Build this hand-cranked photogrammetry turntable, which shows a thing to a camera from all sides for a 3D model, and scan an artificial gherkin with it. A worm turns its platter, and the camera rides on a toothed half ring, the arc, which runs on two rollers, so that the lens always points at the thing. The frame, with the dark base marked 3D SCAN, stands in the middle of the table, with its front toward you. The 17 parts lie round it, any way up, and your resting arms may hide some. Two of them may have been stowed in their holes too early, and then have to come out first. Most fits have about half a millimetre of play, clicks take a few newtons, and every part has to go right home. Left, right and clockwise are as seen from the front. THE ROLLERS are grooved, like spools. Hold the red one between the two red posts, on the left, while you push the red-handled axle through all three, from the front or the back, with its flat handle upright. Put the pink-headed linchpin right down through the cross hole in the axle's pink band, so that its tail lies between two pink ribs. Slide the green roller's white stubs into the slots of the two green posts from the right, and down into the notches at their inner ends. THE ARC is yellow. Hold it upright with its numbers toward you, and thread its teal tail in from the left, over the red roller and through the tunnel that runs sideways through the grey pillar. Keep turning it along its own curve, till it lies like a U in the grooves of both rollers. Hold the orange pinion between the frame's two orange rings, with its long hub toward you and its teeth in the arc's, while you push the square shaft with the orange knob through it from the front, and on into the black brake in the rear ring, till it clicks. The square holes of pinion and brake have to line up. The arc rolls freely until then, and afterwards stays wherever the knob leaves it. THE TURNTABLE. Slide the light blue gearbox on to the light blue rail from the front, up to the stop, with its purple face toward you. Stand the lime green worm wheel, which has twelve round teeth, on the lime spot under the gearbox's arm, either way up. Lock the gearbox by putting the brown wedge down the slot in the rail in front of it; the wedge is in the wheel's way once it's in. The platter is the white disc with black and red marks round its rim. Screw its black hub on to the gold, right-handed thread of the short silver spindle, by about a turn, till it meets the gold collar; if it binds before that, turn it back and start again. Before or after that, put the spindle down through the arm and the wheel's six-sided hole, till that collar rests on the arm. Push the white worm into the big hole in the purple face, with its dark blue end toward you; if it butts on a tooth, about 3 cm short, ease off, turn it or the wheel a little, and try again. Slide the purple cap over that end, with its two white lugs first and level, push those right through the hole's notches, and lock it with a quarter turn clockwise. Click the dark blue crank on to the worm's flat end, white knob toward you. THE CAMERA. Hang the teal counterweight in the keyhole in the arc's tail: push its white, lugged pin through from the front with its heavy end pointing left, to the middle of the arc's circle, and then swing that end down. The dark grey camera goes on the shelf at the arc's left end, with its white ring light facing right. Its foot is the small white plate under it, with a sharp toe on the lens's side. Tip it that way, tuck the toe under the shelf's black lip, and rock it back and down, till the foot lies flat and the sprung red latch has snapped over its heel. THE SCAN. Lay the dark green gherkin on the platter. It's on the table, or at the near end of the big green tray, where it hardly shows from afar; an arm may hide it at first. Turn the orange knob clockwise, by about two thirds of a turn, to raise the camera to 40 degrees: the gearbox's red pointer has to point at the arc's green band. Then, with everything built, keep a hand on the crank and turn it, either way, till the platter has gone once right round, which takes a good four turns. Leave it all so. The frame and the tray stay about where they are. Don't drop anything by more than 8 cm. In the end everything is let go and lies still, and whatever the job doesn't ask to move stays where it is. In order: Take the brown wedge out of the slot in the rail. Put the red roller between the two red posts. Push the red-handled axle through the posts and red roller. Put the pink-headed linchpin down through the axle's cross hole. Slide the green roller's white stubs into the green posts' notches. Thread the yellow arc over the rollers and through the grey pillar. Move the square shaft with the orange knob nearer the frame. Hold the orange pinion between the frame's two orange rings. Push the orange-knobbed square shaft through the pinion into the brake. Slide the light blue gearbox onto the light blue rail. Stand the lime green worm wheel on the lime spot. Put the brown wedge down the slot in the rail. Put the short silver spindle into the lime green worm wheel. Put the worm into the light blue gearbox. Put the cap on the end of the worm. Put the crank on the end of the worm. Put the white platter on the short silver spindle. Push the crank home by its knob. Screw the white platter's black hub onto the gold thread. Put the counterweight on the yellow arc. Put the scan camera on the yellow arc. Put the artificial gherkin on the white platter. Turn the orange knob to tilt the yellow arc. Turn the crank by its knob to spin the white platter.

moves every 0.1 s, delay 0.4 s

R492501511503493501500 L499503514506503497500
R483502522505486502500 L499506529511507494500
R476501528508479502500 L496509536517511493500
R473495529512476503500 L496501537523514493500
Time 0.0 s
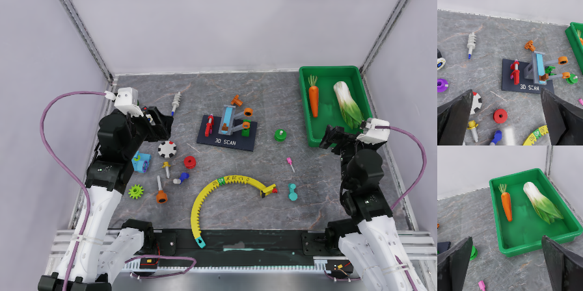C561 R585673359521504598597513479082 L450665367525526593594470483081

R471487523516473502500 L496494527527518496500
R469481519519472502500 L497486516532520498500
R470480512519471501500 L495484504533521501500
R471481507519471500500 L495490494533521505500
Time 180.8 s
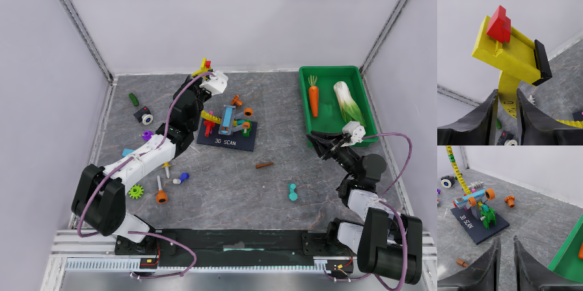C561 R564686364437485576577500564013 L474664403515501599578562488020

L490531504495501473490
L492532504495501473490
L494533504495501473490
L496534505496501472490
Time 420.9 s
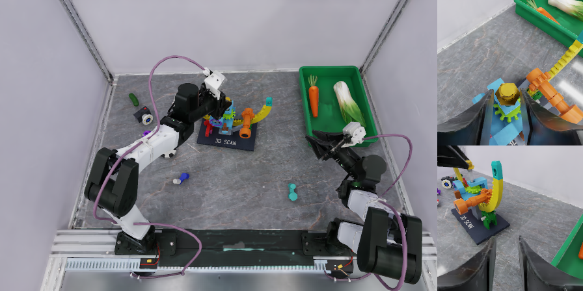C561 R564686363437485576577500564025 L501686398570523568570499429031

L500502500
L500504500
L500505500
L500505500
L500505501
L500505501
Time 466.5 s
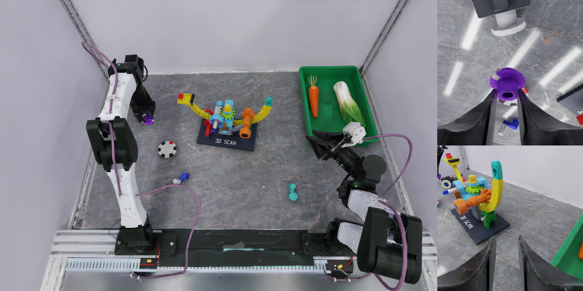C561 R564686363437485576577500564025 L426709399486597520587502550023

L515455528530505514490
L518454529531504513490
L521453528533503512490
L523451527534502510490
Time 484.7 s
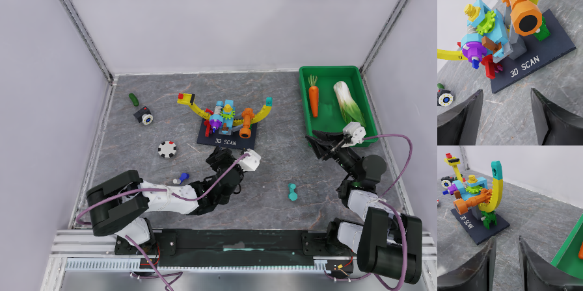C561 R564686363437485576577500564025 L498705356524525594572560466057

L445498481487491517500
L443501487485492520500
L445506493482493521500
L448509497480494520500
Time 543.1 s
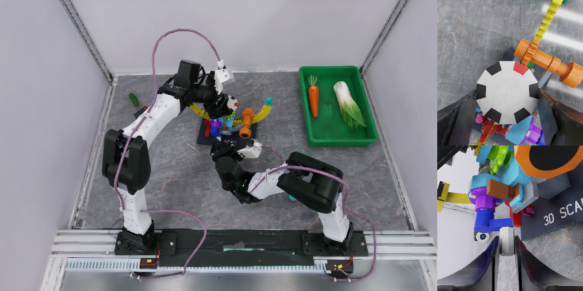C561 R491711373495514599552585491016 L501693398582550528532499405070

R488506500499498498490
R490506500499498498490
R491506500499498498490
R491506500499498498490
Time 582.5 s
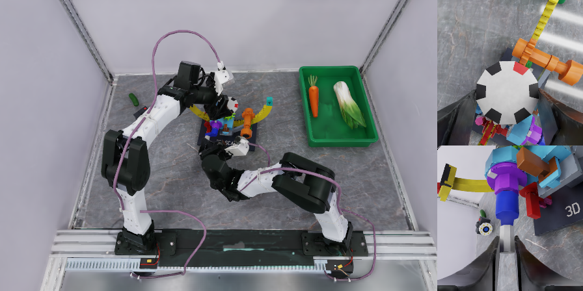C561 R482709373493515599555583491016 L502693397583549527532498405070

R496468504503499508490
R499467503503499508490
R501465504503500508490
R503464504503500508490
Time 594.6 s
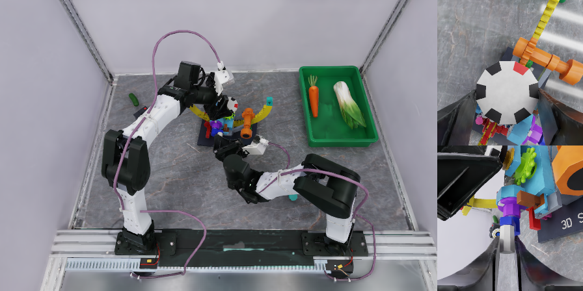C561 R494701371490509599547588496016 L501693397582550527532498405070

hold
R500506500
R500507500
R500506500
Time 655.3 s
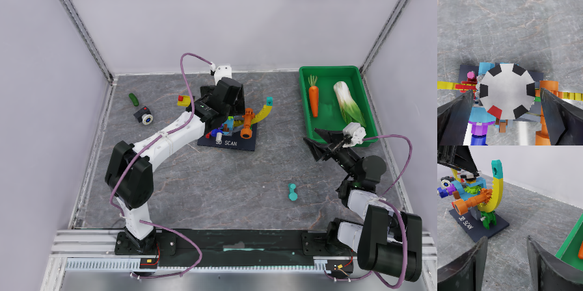C561 R564686363437484576577499564045 L500689398512553584599487494080

L499506500
L499506500
L499506499
L499506499
L499505500
L499505499
L499505499
L499505499
L499505500
L499507500498499500500
L499508501497499499500
L500509500497499499500
L502508499
L503507499
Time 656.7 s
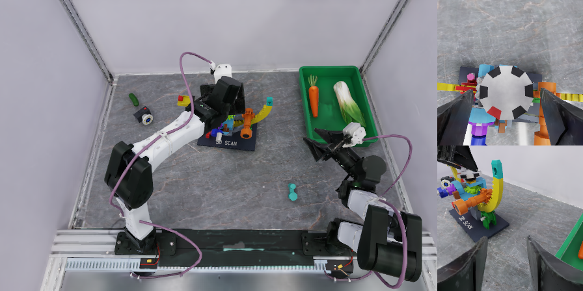C561 R564686363437484576577499564045 L500689398511553584599488494080

L504507498
L504508498
L504510498
L505512498
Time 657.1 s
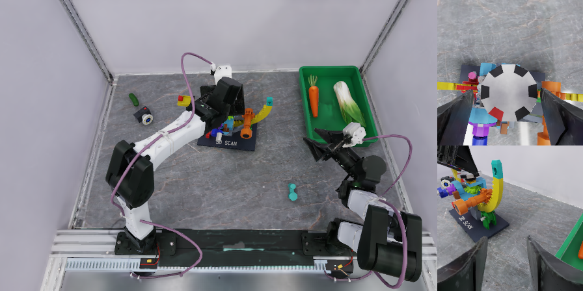C561 R564686363437484576577499564045 L499691398510555583599489495080

L505513498
L506510499500500497500
L506507499500500496500
L506504500500500496500
L506503500500500496500
L506504500500500496500
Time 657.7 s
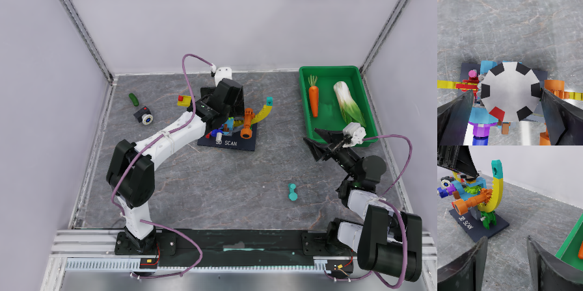C561 R564686363437484576577499564045 L499693398510556582599490495080

L506503500500500496500
L506504499500500497500
L505503499
L504502499
L503501499
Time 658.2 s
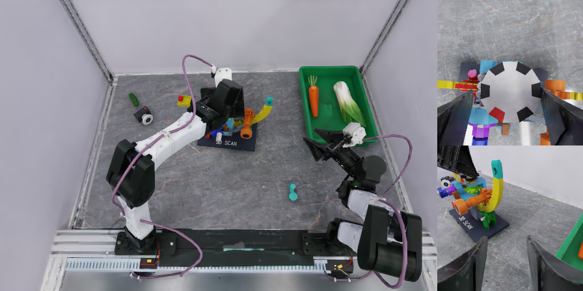C561 R564686363437484576577499564045 L499693398510556583599489495080

L502500499
L501500499
hold
hold
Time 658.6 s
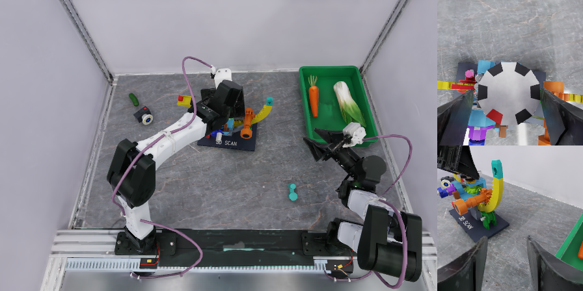C561 R564686363437484576577499564045 L500694398510555583599487496080

L500500499500500500495
L500500499500500500495
L500500499500500500493
L499499500500500500493
L499499500500500500493
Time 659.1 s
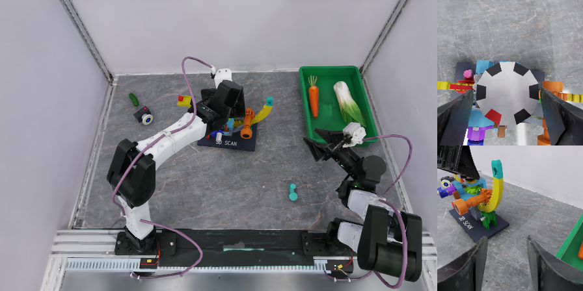C561 R564686363437484576577499564045 L500694398511555582599487496080

L500499500500500500493
L500499500500500500493
L500499500500500500495
L499499500500500500495
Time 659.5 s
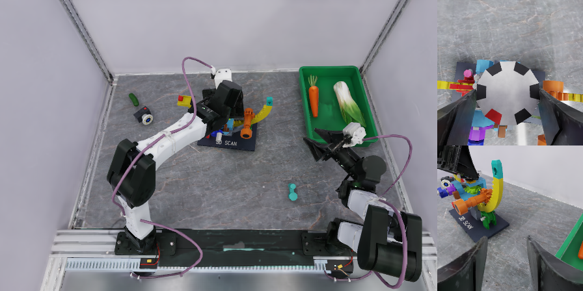C561 R564686363437484576577499564045 L500695398511556582599487495070

L500499500500500500506
hold
hold
hold
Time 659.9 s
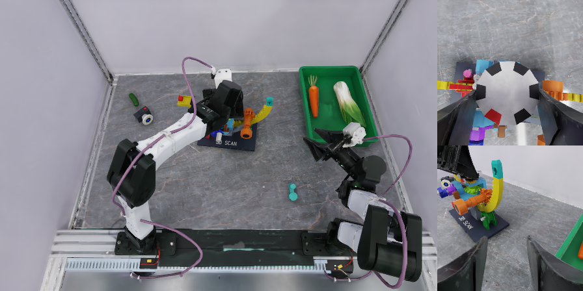C561 R564686363437484576577499564045 L500695398511556582599487495070

L500499500501500503500
L500499499502500505500
L500499499503499508500
L500499500503499510500
L499500500504499512500
L499500500504500513500
L499500500503500510500
L499500500502500508500
L499500500501500506500
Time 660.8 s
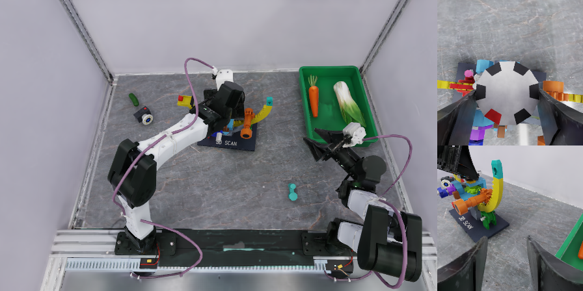C561 R564686363437484576577499564045 L500695398508554584600491496070

L499500500500501505500
L499500500500501505500
L499500500500500504500
L499500500500500503500
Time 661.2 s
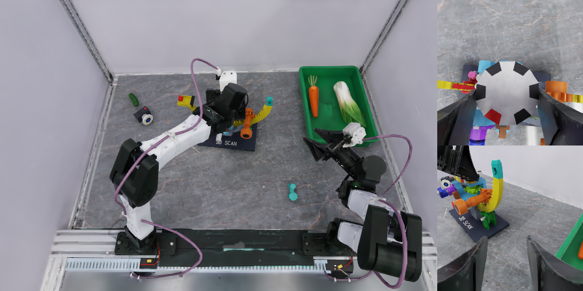C561 R564686363437484576577499564045 L500694398505553585600496496070

hold
hold
hold
hold
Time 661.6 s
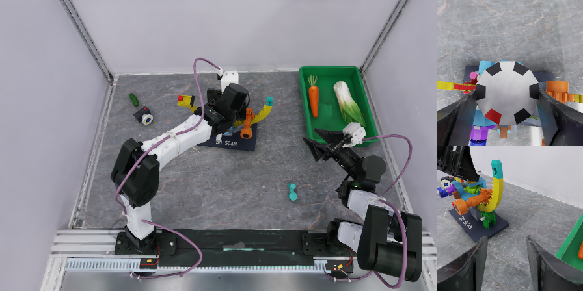C561 R564686363437484576577499564045 L500694398504552585600500495070

L498500501500505500500
L497500502500511501500
L498500502500517501500
L500500500500521499500
L500500499500523498500
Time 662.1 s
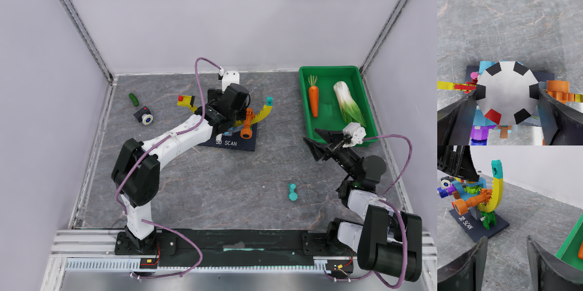C561 R564686363437484576577499564045 L500694398504553585600501495070

L501501499500524498500
L501501499500525499500
L501501499500525500500
L501501499500526500500
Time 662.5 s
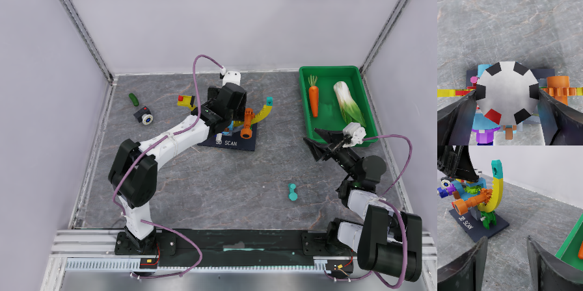C561 R564686363437484576577499564045 L501694398515553583598503480070

L501501498500526499500
L501501498501526499500
L501501498501525499500
L501501498501525499500
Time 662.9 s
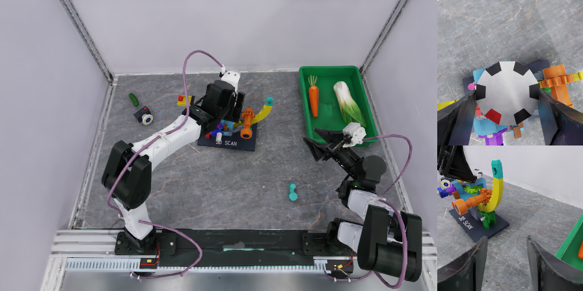C561 R564686363437484576577499564045 L501695398532554578592503460070

L501501498501525499500
L500501498501525499500
L500501498501525499500
L500501498500525500500
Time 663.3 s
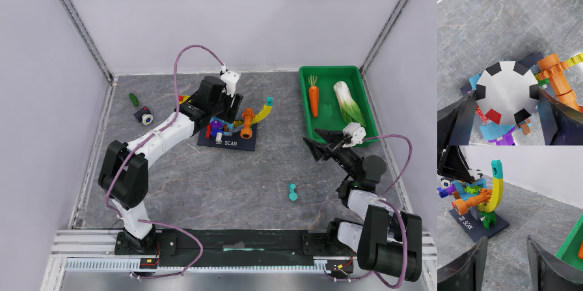C561 R564686363437484576577499564045 L501695398548555568581503441070

L500501498500525500500
L500501498500525499500
L500501498500525499500
L500501498500525499500
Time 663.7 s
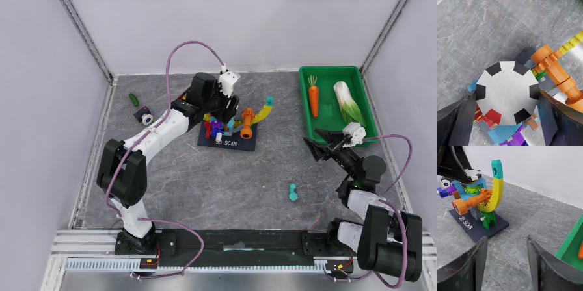C561 R564686363437484576577499564045 L501695397561555557567503426070

L499501497500525499500
L499501497500525498500
L499501497501525498500
L499501497501525498500
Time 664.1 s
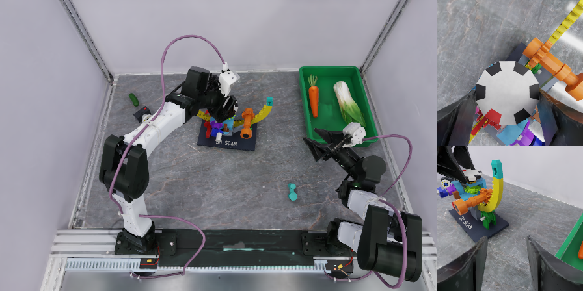C561 R564686363437484576577499564045 L502695397571557542549502413070

L498501497501525498500
L498501497501525497500
L498501497501525497500
L498500497501525497500
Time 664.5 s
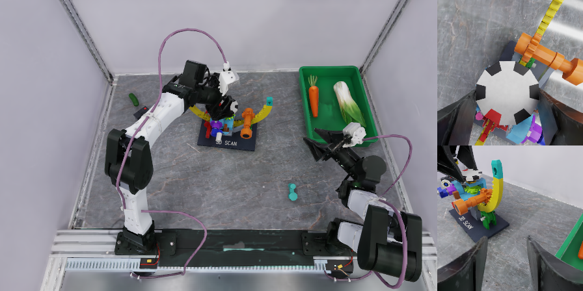C561 R564686363437484576577499564045 L502695397578557525530500405070

L498500497501524496500
L497500497501518496500
L497500498502512495500
L497500498502507495500
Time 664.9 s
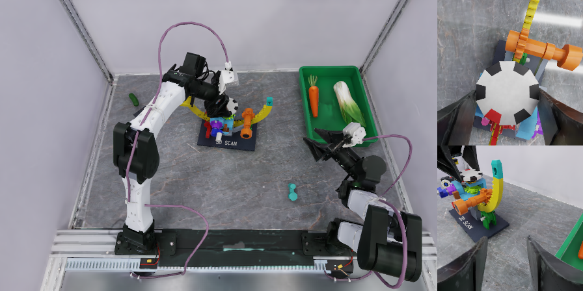C561 R564686363437484576577499564045 L502695396581558506508498400070

L498500499500504496500
L497500499499502496500
L497500499498501496500
L498500499498501496500
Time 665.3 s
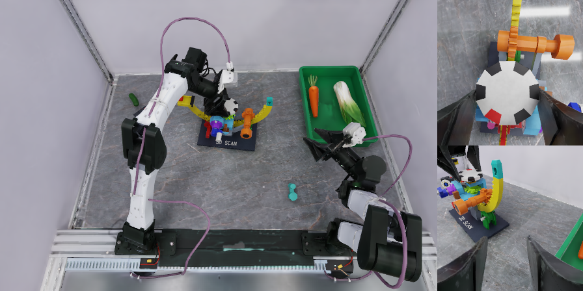C561 R564686363437484576577499564045 L502695396581558496494500400070

L498500499498500497500
L499500499498500498500
hold
hold
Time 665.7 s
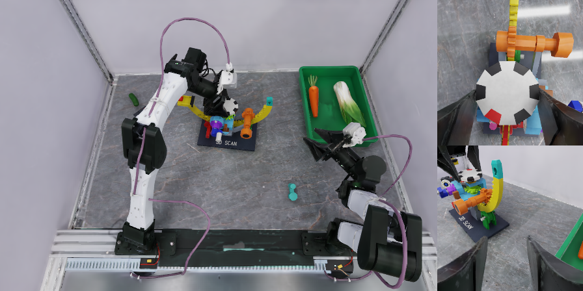C561 R564686363437484576577499564045 L502695396582557494492501400070

hold
L500500499499499500514
L500499499499499500511
L500499499499500500509
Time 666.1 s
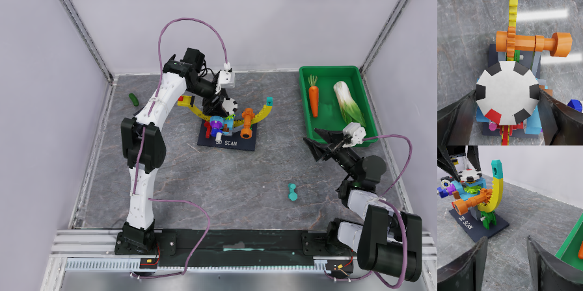C561 R564686363437484576577499564045 L501695396583555494492500400070

L502496500
L503495499
L503496499
L503497499
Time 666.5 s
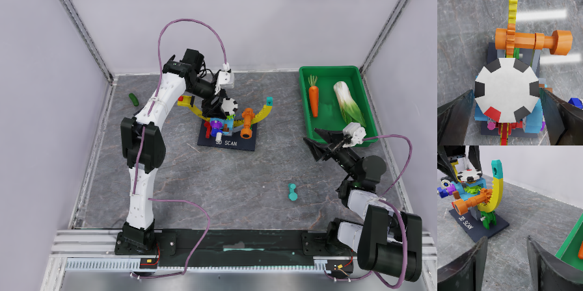C561 R564686363437484576577499564045 L500696396583555493493499400080

L503498498
L502499498
L502500498
L501501498
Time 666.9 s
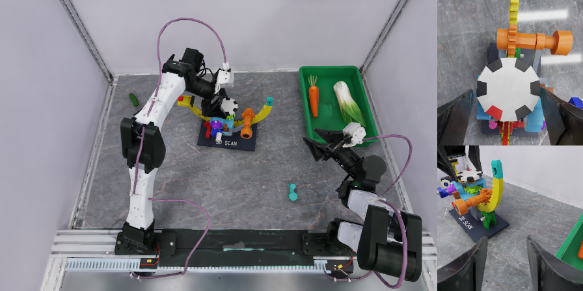C561 R564686363437484576577499564045 L501695396583555494493500400080

hold
hold
L501494500
L501488500
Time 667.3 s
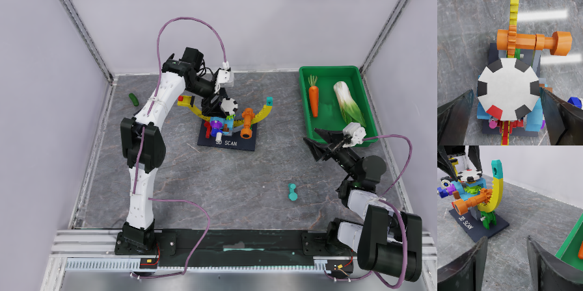C561 R564686363437484576577499564045 L501695396583555494493500400080

L501483500501499499500
L500483499500497499500
L501489497499490497500
L502490497500484495500
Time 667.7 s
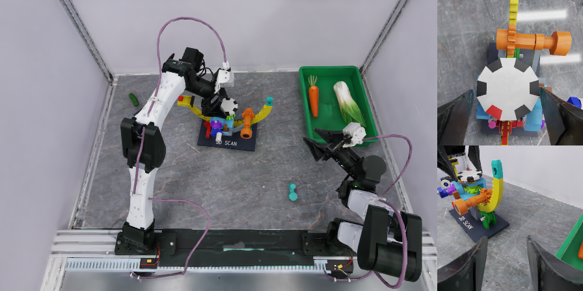C561 R564686363437484576577499564045 L501694397583555494493500400080

L502487499502477495500
L504474508509474495500
L506472509508471497500
L506476510507470497500
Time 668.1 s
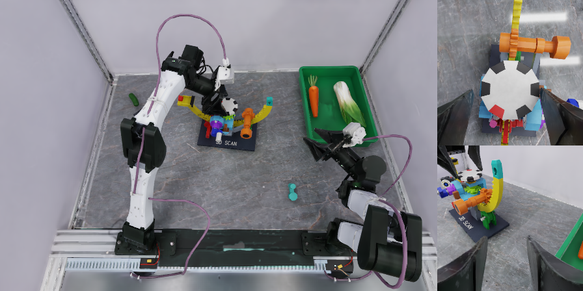C561 R564686363437484576577499564045 L500696395583555495498493400080

L506476511507469497500
L504476511507469497500
L503475511508468497500
L502475511508468497500
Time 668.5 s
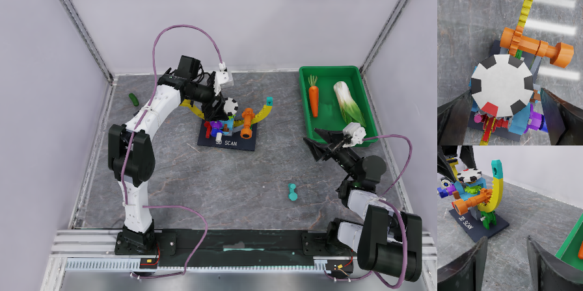C561 R564686363437484576577499564045 L500695394582554516522495403081

L500474511508467497500
L499474510508467497500
L498474509508466496500
L496475509508466496500
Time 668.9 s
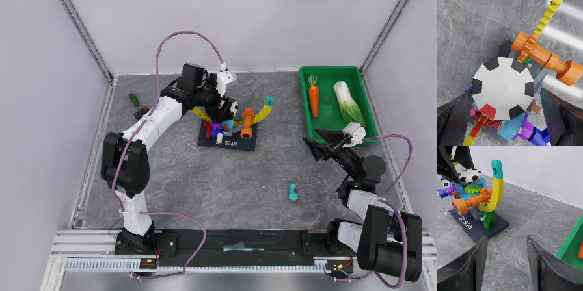C561 R564686363437484576577499564045 L501695395574556537546497412081

L495475508508466496500
L494475508508466496500
L493476507508465496500
L493476507509465495500
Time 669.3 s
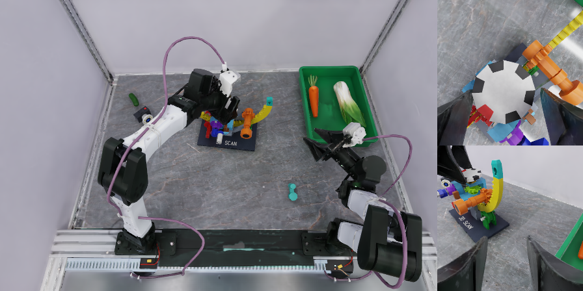C561 R564686363437484576577499564045 L502694396560557556568499427081

L492476506509465495500
L492476506509465495500
L492477507508465495500
L491479508508464496500
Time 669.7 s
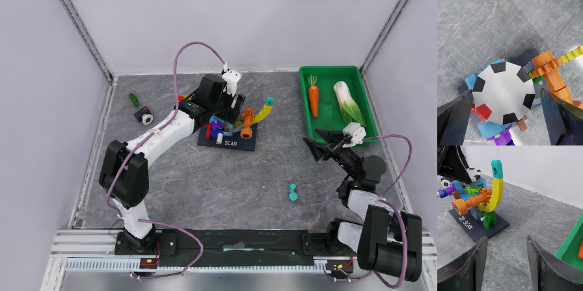C561 R564686363437484576577499564045 L502694396542558570585502448081

L492484508507464497500
L491489506506464498500
L490490504506465498500
L490491502506465498500
